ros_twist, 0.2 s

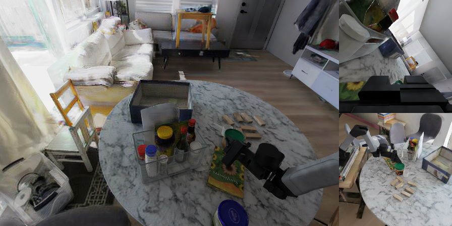R 570 -60 74, 98 -19 -7, -5 -57 82, 7. Camera 370 455 587, 59 -51 -62, -63 -78 5

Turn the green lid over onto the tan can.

twist: {linear: {x: 0.001, y: 0.000, z: -0.002}, angular: {x: 0.00, y: 0.00, z: 0.00}}
gripper: {position: 0.002}
